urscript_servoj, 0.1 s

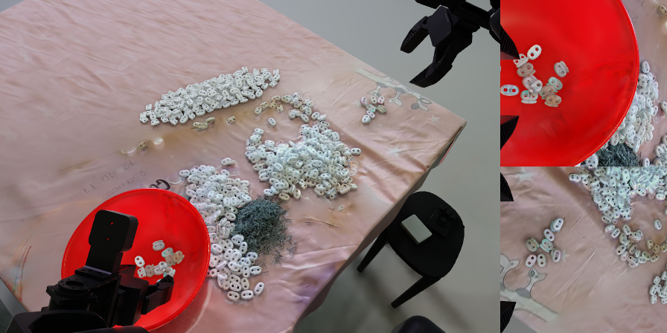R joints -17 -56 6 -117 15 75 84, 449 -395 116, 31 27 -91, 67 -74 1, 94. L joints -52 57 -50 -98 21 52 -56, 525 266 62, 22 -43 -87, -89 -46 0, 58. Camera 265 279 722, 37 -38 -85, -73 -69 -1
servoj([-0.3030, -0.9746, 0.1075, -2.0344, 0.2583, 1.3143, 1.4722]) # right
rq_move(0) # right
servoj([-0.9069, 0.9975, -0.8758, -1.7024, 0.3654, 0.9102, -0.9838]) # left
rq_move(97) # left

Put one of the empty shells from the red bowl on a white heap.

servoj([-0.8774, 1.0097, -0.8678, -1.7040, 0.3735, 0.8767, -0.9688]) # left
rq_move(99) # left
